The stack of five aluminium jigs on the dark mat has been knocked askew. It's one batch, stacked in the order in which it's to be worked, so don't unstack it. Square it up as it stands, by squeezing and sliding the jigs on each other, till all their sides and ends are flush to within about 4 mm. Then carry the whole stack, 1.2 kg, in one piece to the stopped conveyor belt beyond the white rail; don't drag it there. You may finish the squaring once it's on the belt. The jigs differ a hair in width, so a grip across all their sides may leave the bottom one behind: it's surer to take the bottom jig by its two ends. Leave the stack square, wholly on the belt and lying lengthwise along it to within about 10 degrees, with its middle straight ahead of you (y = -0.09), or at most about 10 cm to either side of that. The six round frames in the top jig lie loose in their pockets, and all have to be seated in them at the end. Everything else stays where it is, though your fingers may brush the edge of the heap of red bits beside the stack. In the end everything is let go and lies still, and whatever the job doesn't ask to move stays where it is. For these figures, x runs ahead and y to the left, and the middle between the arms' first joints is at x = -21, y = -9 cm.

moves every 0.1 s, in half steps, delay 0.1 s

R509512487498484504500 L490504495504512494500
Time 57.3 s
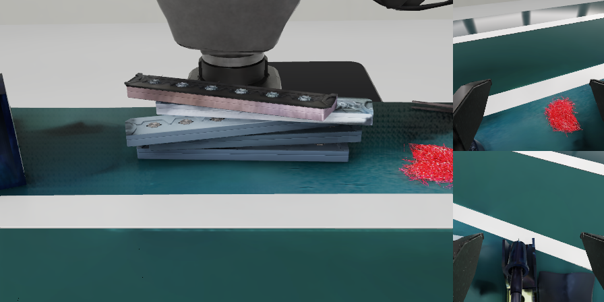C526 R428502372532561427407505463082e416492437 L562522381462525411408500539082e551534443

R520524475496466506500 L479510489507526487500
R534542464495448512500 L467520484512542477500
R547550461495436514500 L457528483518550473500e553462506
R567566477499426516500 L451538483520560469500e562454502
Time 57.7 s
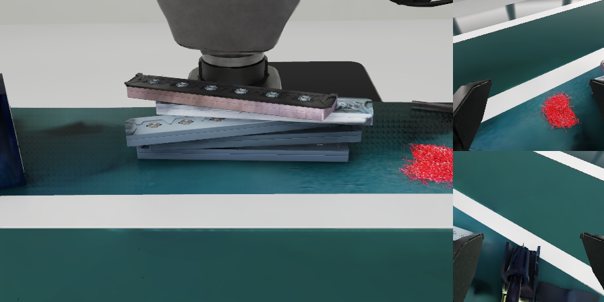C526 R434508367549561437421501439082e415490435 L557525379448537423419507558082e556531441

R578574494503422518500 L443542484520566469500
R586582522507424520500 L441546482520568469500
R587584538509428519500 L443552486522568466500
R582588556514436521500 L447558490522568466500e550448444
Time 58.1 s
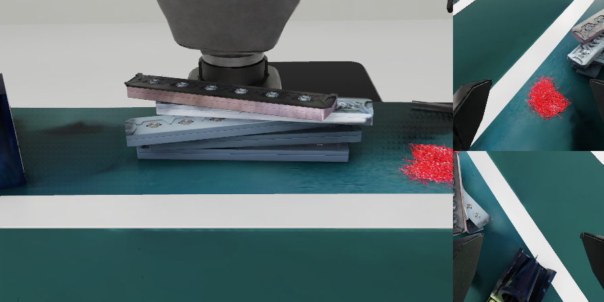C526 R448521368564568465455496411082e415487429 L547532375432557454451512587082e566523436

R577588565514442523500 L451560493522564466500e544444439
R559594568516456525500 L454558495520558473500
R547594565514466527500 L456554495518552477500
R524592556512478527500 L468552498515542479500
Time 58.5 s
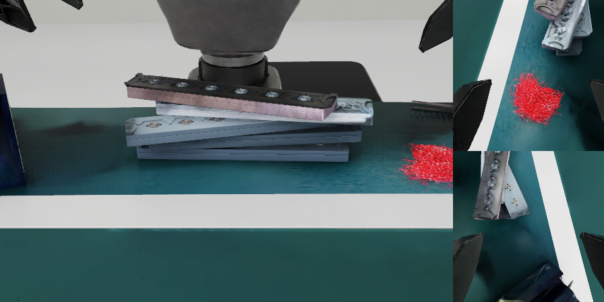C526 R460535378561578489484499401082e416488424 L538542374433573488489506599082e572516425

R511582545506484528500 L476550502513534479500e505476452
R498562528504490522500 L486538503509522485500e506474468
R495544516501492516500 L492526503505514492500
R495522508499496510500 L492510501502506500500
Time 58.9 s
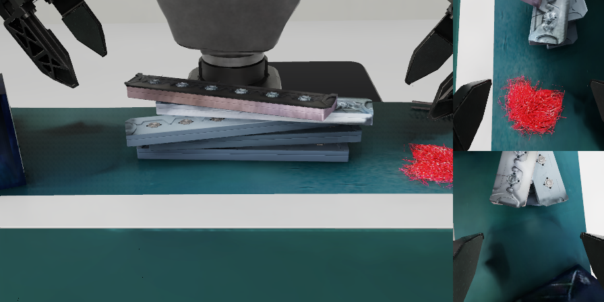C526 R461547384551586497491502400082e416493422 L535550376441581505507498600082e572513418

R498508502498498506500 L497498492
L501492490
L501490488
L501490490
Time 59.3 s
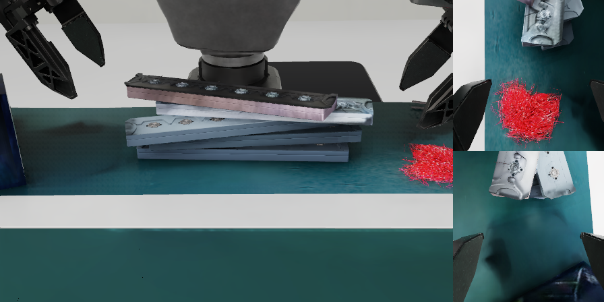C526 R461548385550587497491502400082e416494422 L534551376441581507508497600082e572513417

R504498500 L501490490
L501492490
L501494492
L502496496
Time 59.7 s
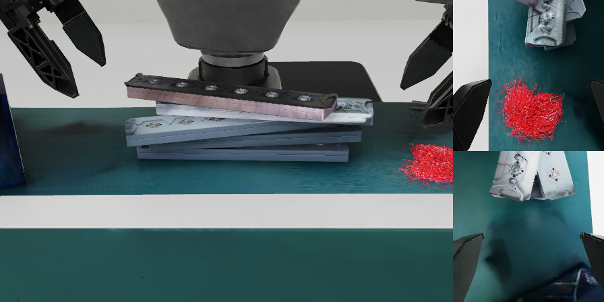C526 R461548385549587497492501400082e416494422 L534550375441580506508499600082e572513417

hold
hold
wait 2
Re499472492
Re503444482
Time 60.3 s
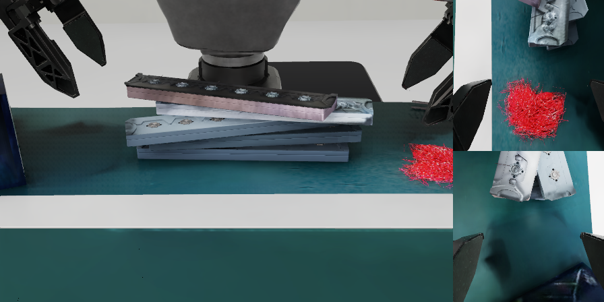C526 R461548384549587496492500400082e416493421 L534550375441581505508500600082e572513417

R503502508e508428475
R501510514508504495500e514432473
R493514519510506497500e518432473
R483518521510512497500e517440481
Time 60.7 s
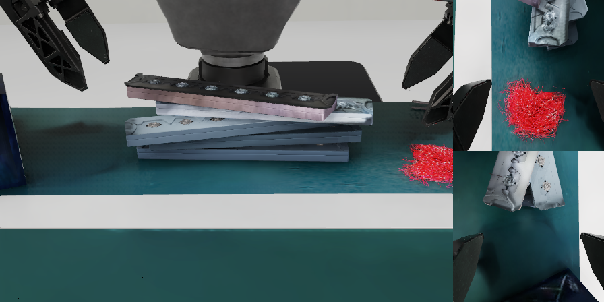C526 R464546382549587496500495400082e418482416 L534550375441581505508500600082e572513417

R477518522512518497500
R479516520510518497500
R492502501502512496500
R499492486494506496500
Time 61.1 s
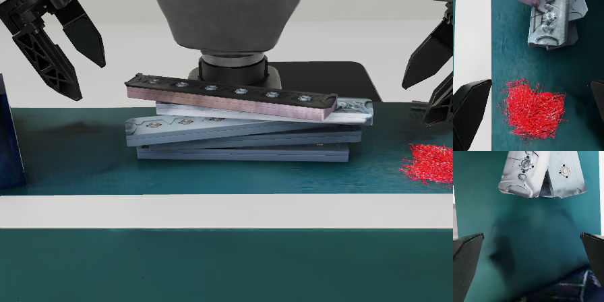C526 R461549386548588500495503400082e419478414 L534550375441581505508500600082e572513417

R499492488494504498500
R498496494
R498498498
hold
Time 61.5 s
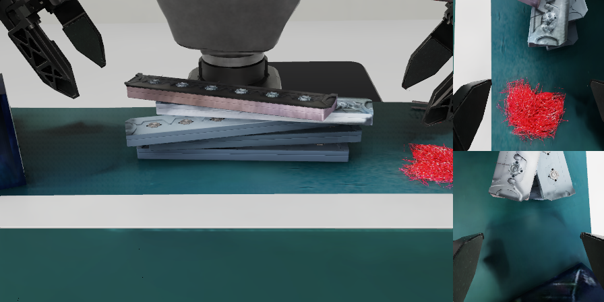C526 R461548384549587496492500400082e419477414 L534550375441581505508500600082e572513417

hold
hold
hold
hold
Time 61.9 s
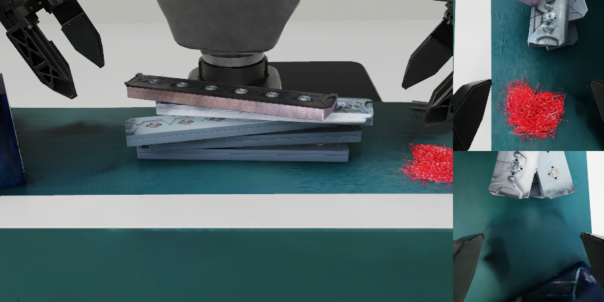C526 R461548384549587496492500400082e419477414 L534550375441581505508500600082e572513417

hold
R516504499 L476500502499500490500
R530510500500498502500 L452500505499498480500
R540514499 L435504511498498472500
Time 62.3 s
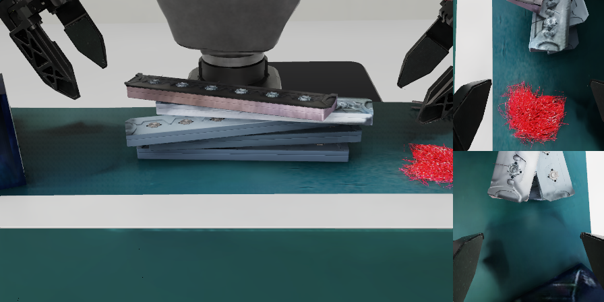C526 R463549384549587497493501400082e420477412 L530549374444583504508500600082e571513414

R544514497 L429508515500498470500
R546514495 L433512515502498474500
R544514495 L441518516502496478500
R540514493 L455524515503496484500
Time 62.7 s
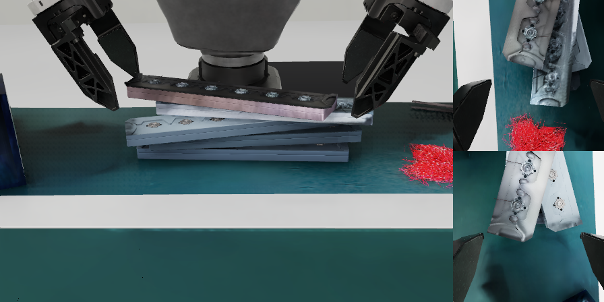C526 R472552384548588497494500400082e423479404 L517549376456590503508500600082e567514405

R537512489 L463522513503498486500e469504458
R529512484 L475522516501498488500e478502471
R523512478 L484522523501500490500
R516512477 L490528525501500492500
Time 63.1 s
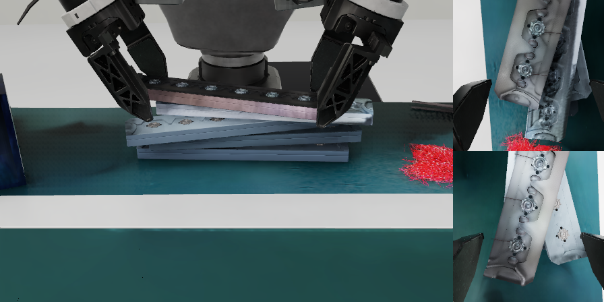C526 R478554383548588498494501400082e427482397 L512553379463593503507499600082e563516400

R515510479 L493528515500502494500
R509514485 L495536510
R507516489 L497544510
R505516492 L497544508
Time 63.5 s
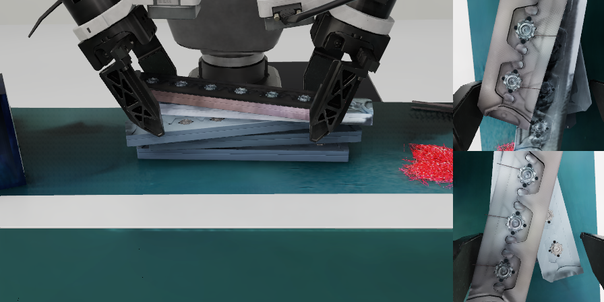C526 R480557381548588498493501400082e429484395 L512557379465594500506502600082e562517400

R505514492 L497538508
R503506492 L496522506
R501502492 L496510502
R500498494 L496504500
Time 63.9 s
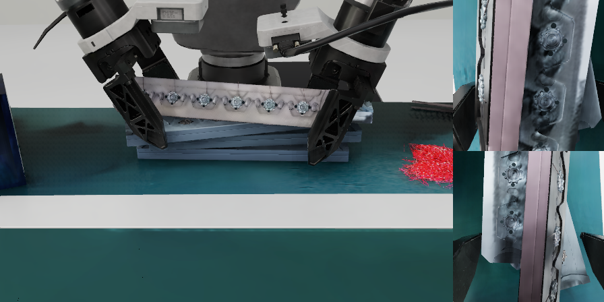C526 R480559381548588498492502400082e430486393 L512562381465594503507499600082e562520402

R502498494 L496504500
R502498494 L496502500
R500498496
R500498496
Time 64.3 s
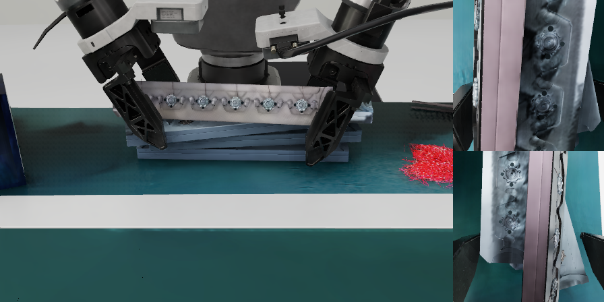C526 R480559381547588497492501400082e430486393 L511563381465594504507499600082e562520402

R502498496
hold
hold
hold
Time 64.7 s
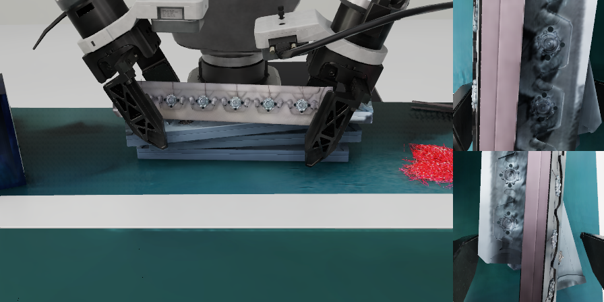C526 R481559380548588497493500400082e430485394 L511563381465594503507499600082e562520402

hold
R494494500
R490488501
R488478503
R490472507
R490456505
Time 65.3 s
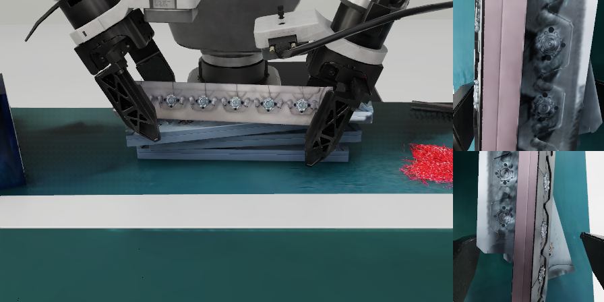C526 R479555379548588495493498400082e428482396 L511563381465594503507499600082e562520402

R494444502
R498442500
R500450504506498500500
R499472508506500500500
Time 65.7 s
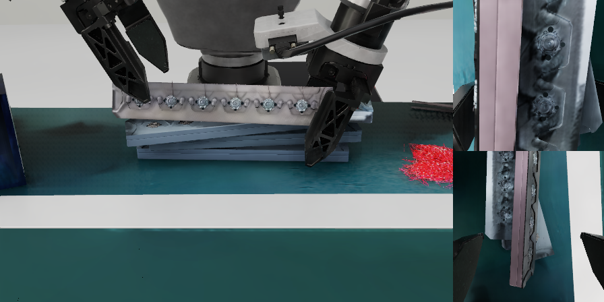C526 R478546377548588494493497400082e427477399 L511563381465594503507499600082e562520402

R501490508
R501500508
R500500506
R500500506
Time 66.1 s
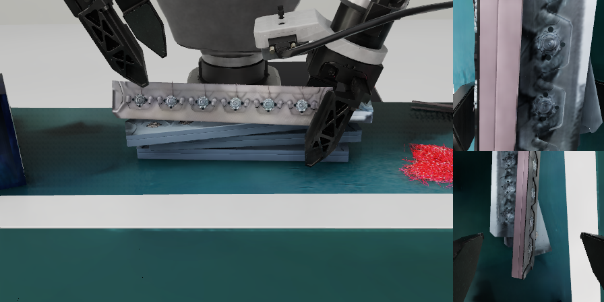C526 R478544378548588495494498400082e427475400 L511563381465594503507499600082e562520402

R500500504
hold
hold
hold
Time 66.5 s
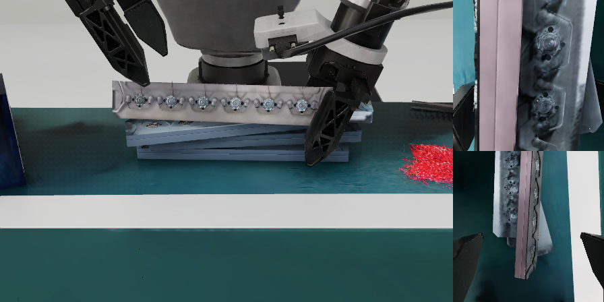C526 R478544378548588496493499400082e427475400 L511563381465594503507499600082e562520402

hold
R506500498512502493464
R512498495525506486464
R517496491537510479478
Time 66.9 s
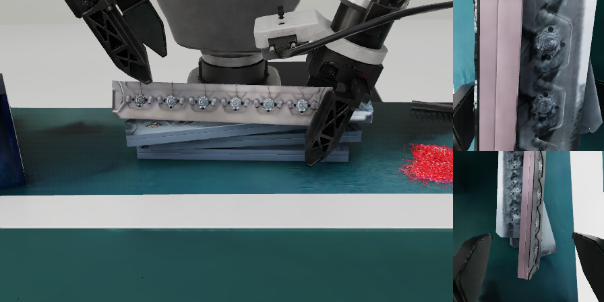C526 R478544379549587500493505400059e427476399 L511563381465594503507499600082e562520402

R521492488540510477500
R525492484544512475500
R527490482544512475500
R527490482544514477500
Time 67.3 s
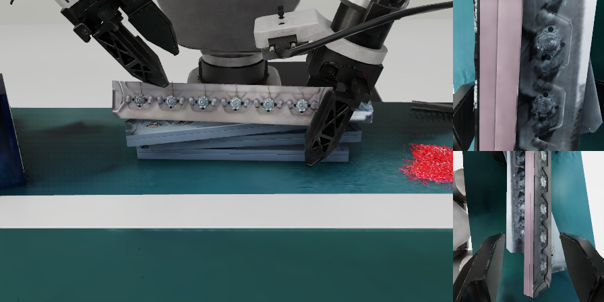C526 R482543378561577519489532406046e430479395 L511563381465594503507499600082e562520402

R525490482541512479500
R525494482539512483500
R525500482537512485500
R525506484537510487500
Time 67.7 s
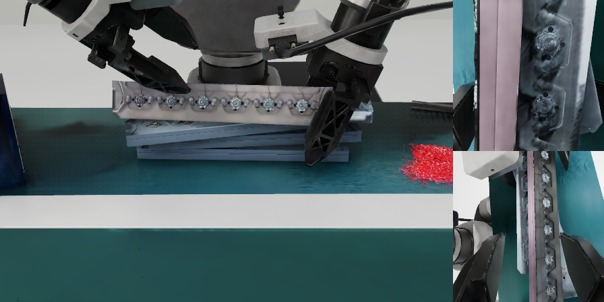C526 R487543377571562534489557419046e435485389 L511563381465594503507499600082e562520402

R525512482537510487500
R525516482535510487500
R525520480535512489500
R521518482530510492500
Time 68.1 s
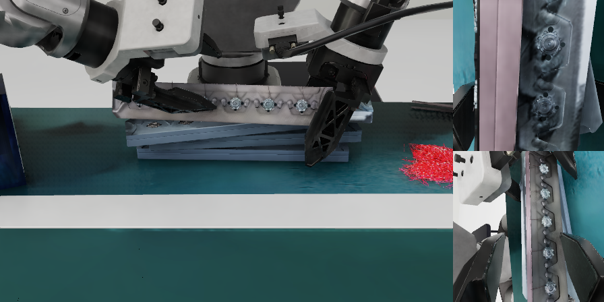C526 R493546376577546544492576435046e443493385 L511563381465594503507499600082e562520402

R517518481526508494500
R507514483518506497500
R503512486512506499500
R495506488504504502500
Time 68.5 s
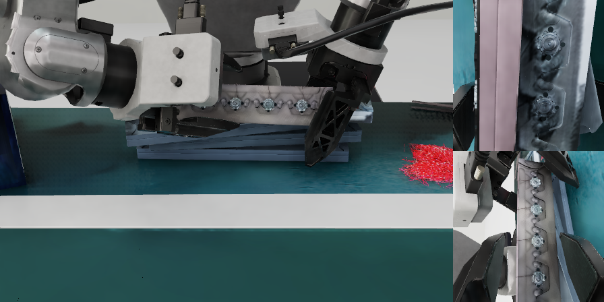C526 R497549374581534548494586449046e451502384 L511563381465594503507499600082e562520402

R496504494
R496502496
hold
R496502498
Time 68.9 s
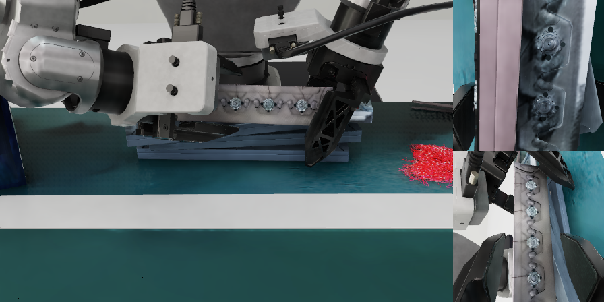C526 R497549374581534548493586450046e453503384 L511563381465594503507499600082e562520402

R496502498
hold
hold
hold
